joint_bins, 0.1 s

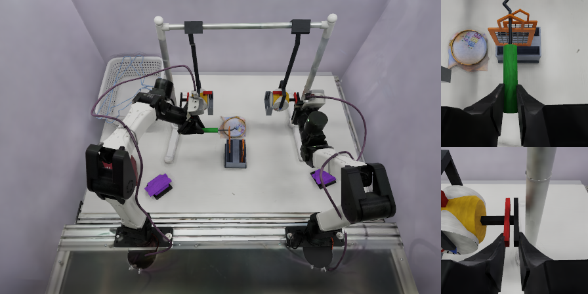R joints 8 84 38 44 8 -1, 444 -265 190, 100 0 -6, 0 -100 2, 17. L joints -13 98 83 -52 58 65, 335 97 193, 1 -88 -48, -100 0 -3, 17. Camera -177 35 956, 50 0 -87, 0 -100 0

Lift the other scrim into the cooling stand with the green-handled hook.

128 128 128 128 128 128 0 128 128 126 131 128 128 0
